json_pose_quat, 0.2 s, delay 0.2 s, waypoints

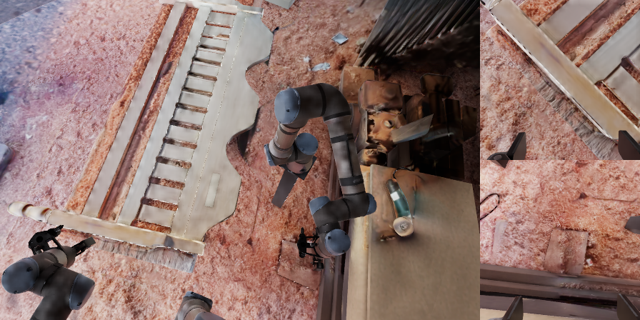R -257 -81 248, 1 0 -100, 46 -89 0, 88. L 470 412 433, 28 -17 -95, -38 -92 6, 87. Camera -63 185 1407, 23 -36 -90, -84 -55 0
{"right": {"position": [-0.257, -0.081, 0.248], "rotation": [0.000, 0.972, 0.235, 0.004], "gripper": 0.088}, "left": {"position": [0.470, 0.412, 0.433], "rotation": [0.061, 0.969, -0.184, 0.154], "gripper": 0.087}}

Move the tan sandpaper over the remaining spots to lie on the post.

{"right": {"position": [-0.257, -0.082, 0.248], "rotation": [0.001, 0.972, 0.234, 0.003], "gripper": 0.087}, "left": {"position": [0.483, 0.235, 0.365], "rotation": [0.059, 0.941, -0.319, 0.094]}}
